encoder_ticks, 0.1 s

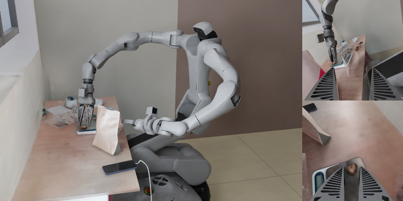R joints 10 -32 -126 -59 74 -24 40, 416 -143 54, 22 42 -88, 87 -49 -2, 44. L joints 57 74 60 -90 -33 -43 -41, 196 106 119, 22 -92 -32, -89 -5 -46, 103. Base. Camera 664 1619 834, -34 -88 -34, -93 36 0
2167,1680,618,1380,2893,1779,2507,44,2697,2892,2733,1029,1670,1562,1585,103,0,0,2048

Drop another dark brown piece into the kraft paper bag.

2167,1680,618,1378,2893,1779,2507,45,2697,2892,2733,1029,1670,1562,1585,104,0,0,2048
